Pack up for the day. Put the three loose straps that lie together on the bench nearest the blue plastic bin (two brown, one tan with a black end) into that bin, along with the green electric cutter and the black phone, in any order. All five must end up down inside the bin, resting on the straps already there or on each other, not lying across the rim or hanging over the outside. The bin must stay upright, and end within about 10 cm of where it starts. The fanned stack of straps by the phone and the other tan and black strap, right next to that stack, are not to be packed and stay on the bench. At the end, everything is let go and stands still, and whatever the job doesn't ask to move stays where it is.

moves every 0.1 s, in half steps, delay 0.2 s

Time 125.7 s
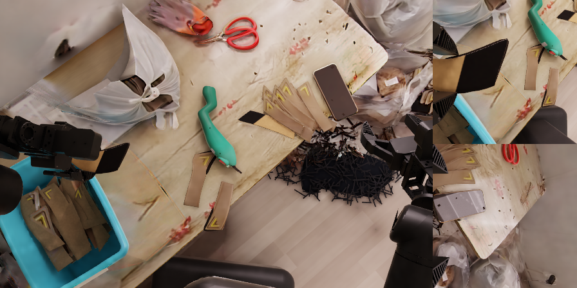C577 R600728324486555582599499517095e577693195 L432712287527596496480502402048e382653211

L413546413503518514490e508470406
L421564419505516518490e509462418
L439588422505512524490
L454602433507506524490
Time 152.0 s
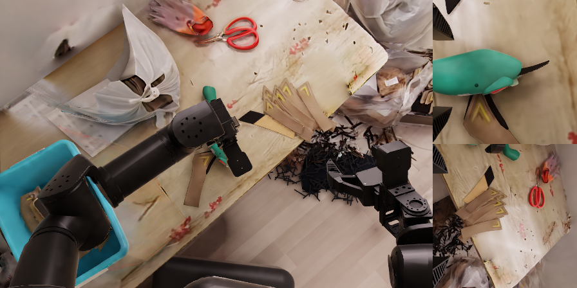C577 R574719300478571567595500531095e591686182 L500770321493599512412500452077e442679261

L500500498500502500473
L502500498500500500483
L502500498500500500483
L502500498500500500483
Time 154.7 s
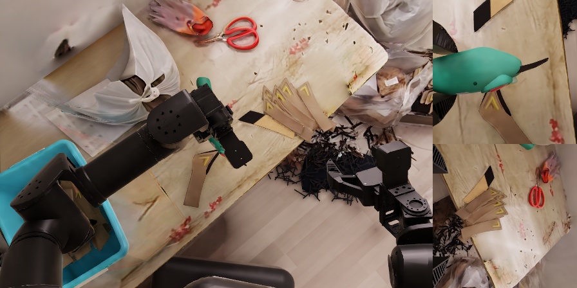C577 R574719300478571567595500531095e591686182 L499747320503600509419508442050e431678259

L457390475502472474490
L438402464501476476490
L413432451499484486490
L401454442500492492490e388452437
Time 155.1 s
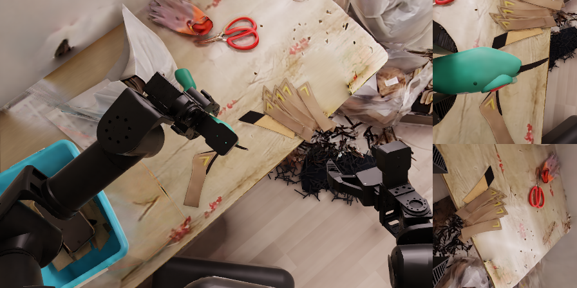C577 R574719300478571567595500531095e591686182 L491721316523597512439524424050e415676250

L392480437498498498490e382434433
L388492437
L390500435496502504490
L388500433496504506490
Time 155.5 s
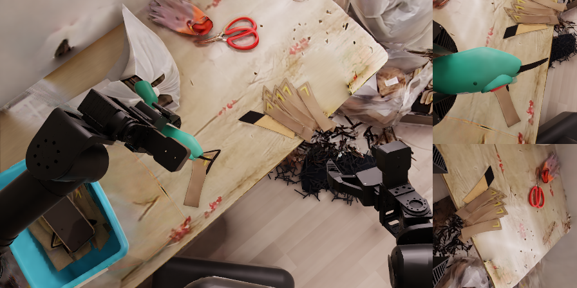C577 R574719300478571567595500531095e591686182 L470714305526596512443526422050e394664237

L386500435496504506490
L397500440496504506490
L431504454496502506490
L423504447496502502490e508530400
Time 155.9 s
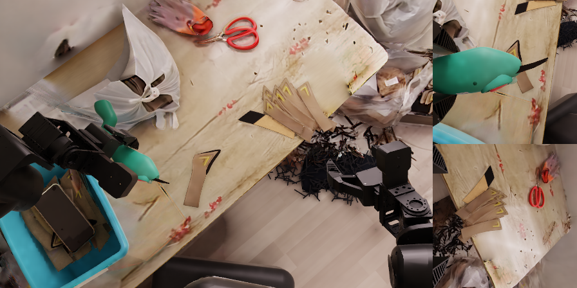C577 R574719300478571567595500531095e591686182 L449713294524597510441523423050e380647221

L401502440496502502490
L382508437496498506490
L386510435498496508490
L394526427497490514490
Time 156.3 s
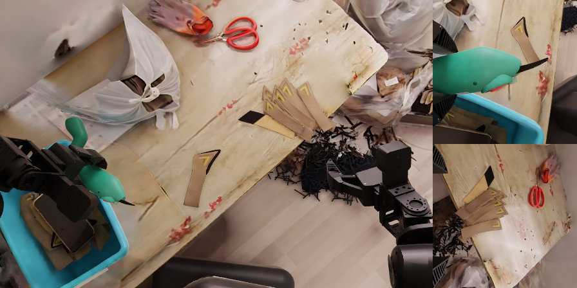C577 R574719300478571567595500531095e591686182 L434714284523597507439520424050e380648205

L402540424499484520490
L431566420498476528490
L457586421498468534490
L488590429496470530490
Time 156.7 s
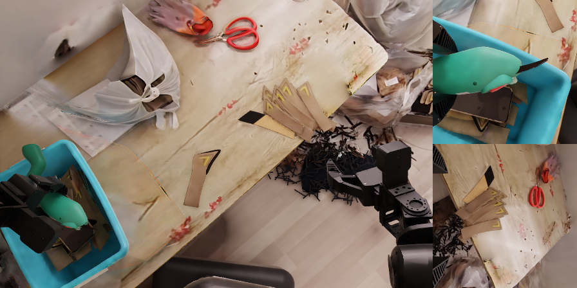C577 R574719300478571567595500531095e591686182 L412720270510599508444512418050e387650185

L500588440495474524490
L508560464495486510490
L513534487
L502514500500500500520
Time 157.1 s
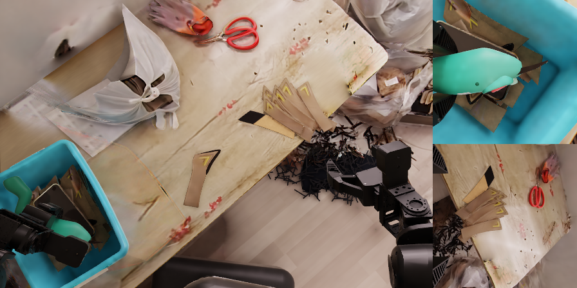C577 R574719300478571567595500531095e591686182 L408738257487599505461500408050e396655174

L500506498500500502520
L500502498500500500517
L502502496500502500507
L502502496
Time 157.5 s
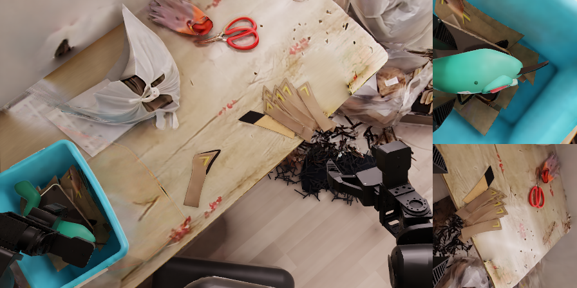C577 R574719300478571567595500531095e591686182 L408739258487599506461501408067e397656173

L500502496
L502502496
L502502496
hold
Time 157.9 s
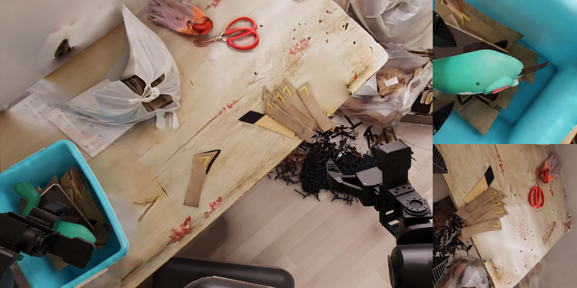C577 R574719300478571567595500531095e591686182 L408740258487599506461501408068e397656173

hold
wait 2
L500474500
L500446500
L523422519500504500500
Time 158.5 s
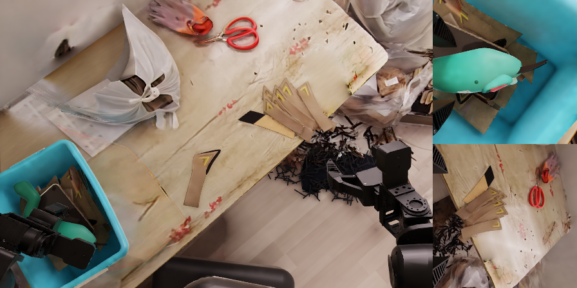C577 R574719300478571567595500531095e591686182 L408738257487599506461500408068e396655174

L550414533498510500500
L589442551504528496500
L615476555508540494500e453506585
L627494548506548492500e450502605
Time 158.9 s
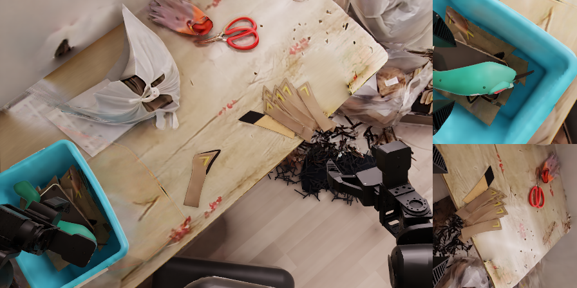C577 R574719300478571567595500531095e591686182 L418724262488599506452500412068e393655180

L630496544506552492500
L628500544506552492500
L627502546507552490500
L621516549504556492495e518544629
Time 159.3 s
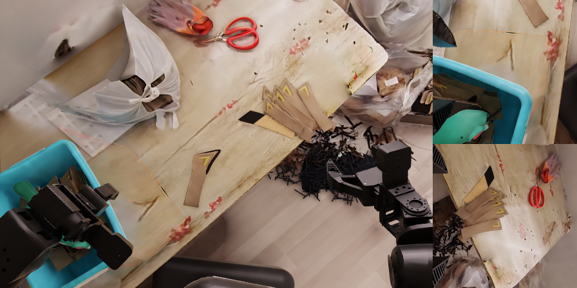C577 R574719300478571567595500531095e591686182 L444724271497599513425507434068e387659201

L619528549500558494495e543560625
L605550550496558500500
L599564550494558502500
L581584545492558506500
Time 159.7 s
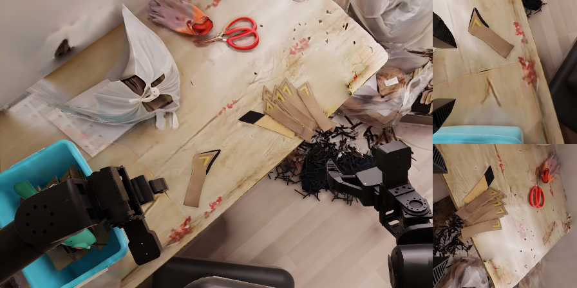C577 R574719300478571567595500531095e591686182 L466729278506599512407510465065e392668222

L568598542489558509500
L556606539491554513500
L554608539493552516500
L530584526495532510500
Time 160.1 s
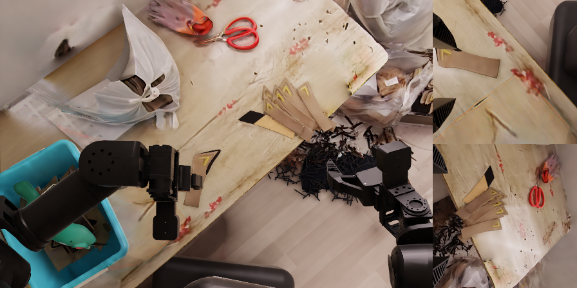C577 R574719300478571567595500531095e591686182 L483747285506600503400505507064e410678242

L509558515498510506500
L494530506
L500508500
hold
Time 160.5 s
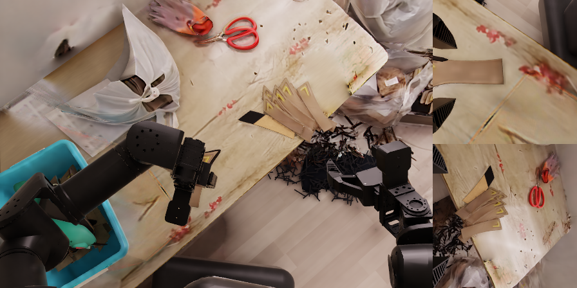C577 R574719300478571567595500531095e591686182 L488763289500600500403500526064e424681252

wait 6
L498512500
L498526500
L498538500
L500544498
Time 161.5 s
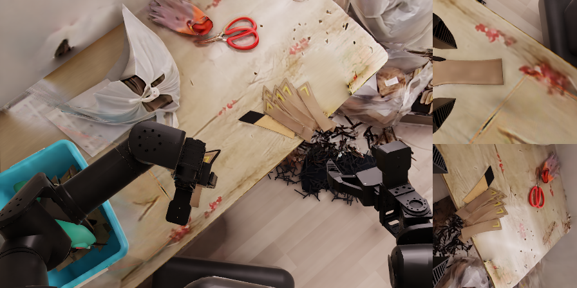C577 R574719300478571567595500531095e591686182 L488764289500600500403500525064e424681252

L498532498
L498518498
L500508502502500498460
L500504500502500498460
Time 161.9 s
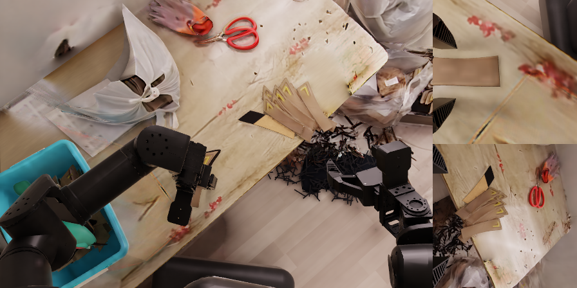C577 R574719300478571567595500531095e591686182 L488771289500600500403500526064e426682252

L498502500500500500464
L498502500500500500482
L498500500500500500481
L498500500500500500481
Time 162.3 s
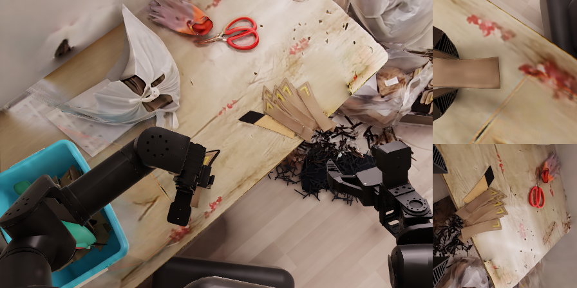C577 R574719300478571567595500531095e591686182 L488771289501600500403501526039e426682252

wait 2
L498488500
L500476500
L502454500
L502438500
L502460502
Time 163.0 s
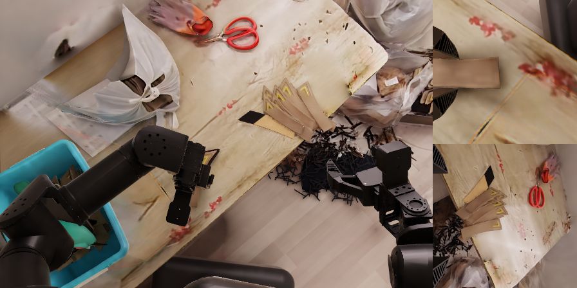C577 R574719300478571567595500531095e591686182 L488767289500600500403500526039e425681252

L502486504
hold
hold
L488476499498490498490
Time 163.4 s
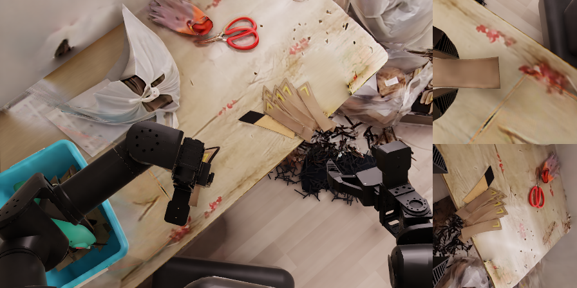C577 R574719300478571567595500531095e591686182 L488762289501600500403501526039e421680251

L478452497498478494490
L462418498499464490490
L452396491497454486490
L446386495499450484490
L446386491501452484490
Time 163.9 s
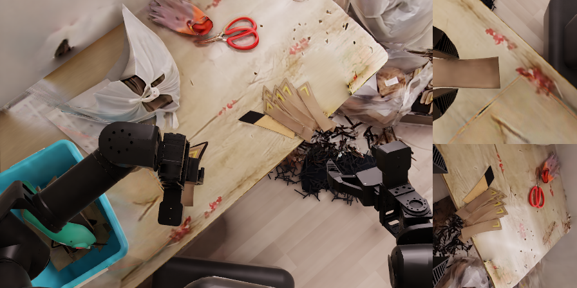C577 R574719300478571567595500531095e591686182 L482749288506600499400506506039e413678246

L438388490501452486490
L430394490499452488490e405420444
L413412489496456494490e407398450
L399426488494460502490
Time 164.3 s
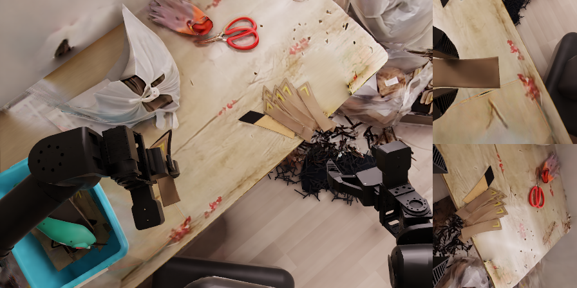C577 R574719300478571567595500531095e591686182 L468724287518598502408518466039e393665233

L385456485486470507490
L377478485481478511490
L369504484477480515490
L371520478475482513490
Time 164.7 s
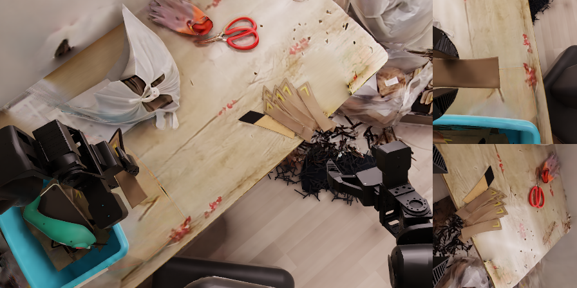C577 R574719300478571567595500531095e591686182 L446713284515599497417511445039e379647224

L384544467478470503490
L398558460482458495490
L427574455489458491490e515532421
L450578461497460490490e514522433
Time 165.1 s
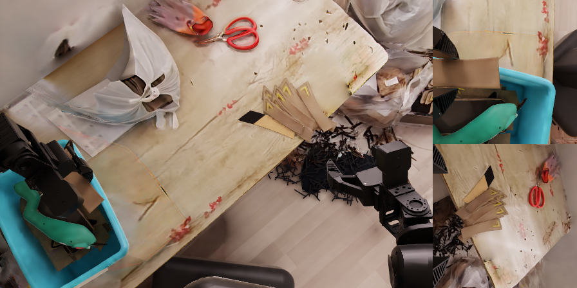C577 R574719300478571567595500531095e591686182 L423720278514598484429499429039e378645214

L474558472496478494490
L489536485496492498490
L498512500500500500514
L500504500500500500514
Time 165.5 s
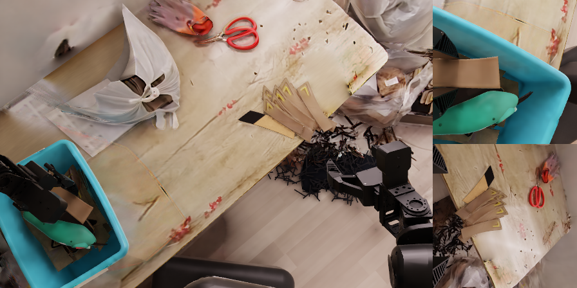C577 R574719300478571567595500531095e591686182 L417731273521597485443500418039e380650205

L500500502500500500512
L500500500500500500505
hold
hold
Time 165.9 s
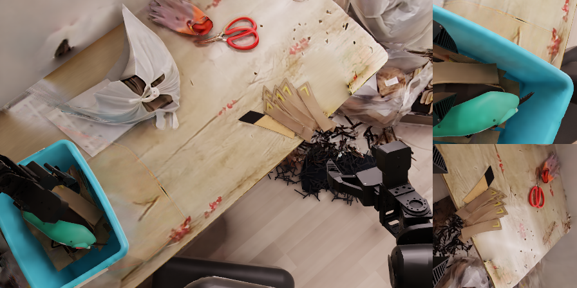C577 R574719300478571567595500531095e591686182 L417732273521597485443500418052e380650205

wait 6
L500474502
L500446502
L498404508502500500508
L492378508502500500508
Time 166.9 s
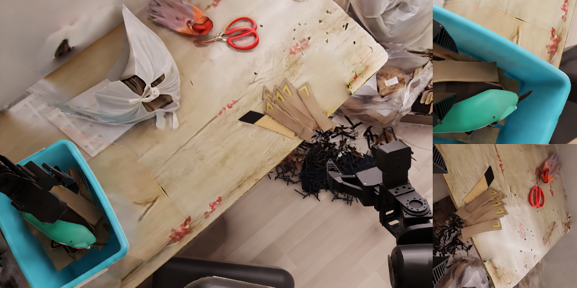C577 R574719300478571567595500531095e591686182 L416727273521597485443500418052e380649204

L481368519504500500529e484458499
L472370526504500500525e479448513
L471398522502500502531
L479426519502500502519
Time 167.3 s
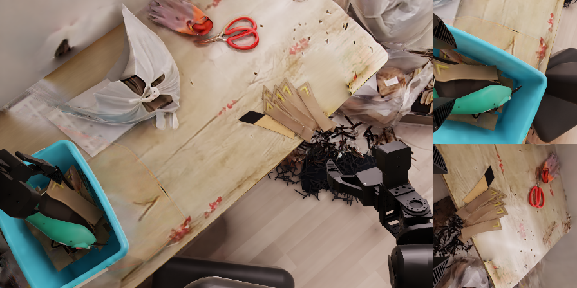C577 R574719300478571567595500531095e591686182 L413702275522596485443500418075e379645203

L489462509500500500512
L498486508502500500505e494482506
Le496484502
hold
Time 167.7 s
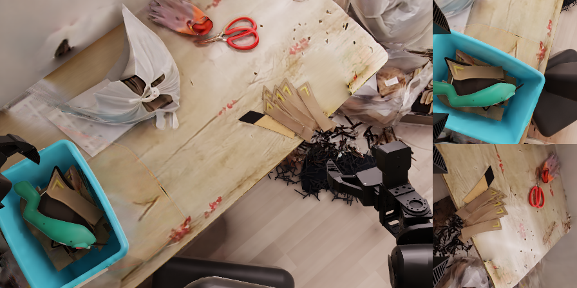C577 R574719300478571567595500531095e591686182 L410692277521597486443501418095e377641205

hold
hold
hold
hold
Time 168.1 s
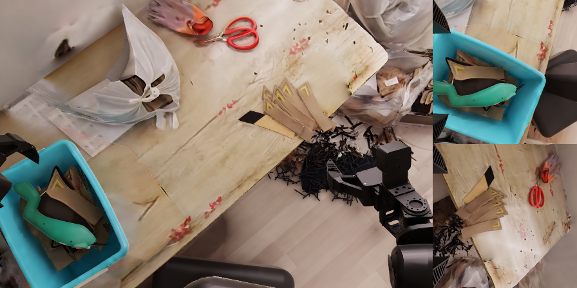C577 R574719300478571567595500531095e591686182 L410692277521597486443500418095e377639205

hold
hold
hold
hold
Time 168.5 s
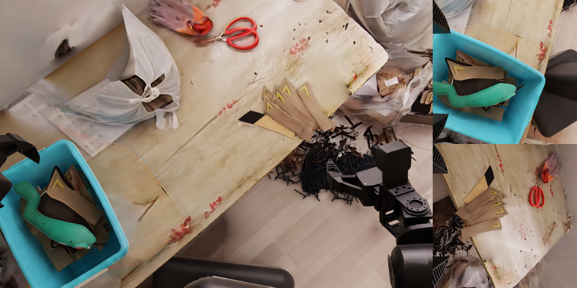C577 R574719300478571567595500531095e591686182 L410692277521597486443500418095e377639205

hold
hold
hold
hold
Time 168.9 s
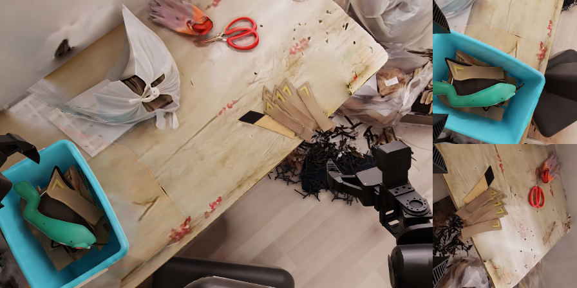C577 R574719300478571567595500531095e591686182 L410692277521597486443500418095e377639205

hold
hold
hold
hold
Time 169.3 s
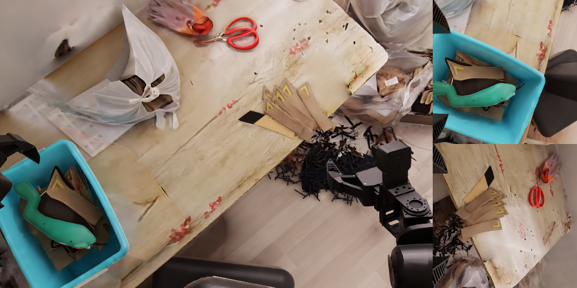C577 R574719300478571567595500531095e591686182 L410692277521597486443500418095e377639205

done
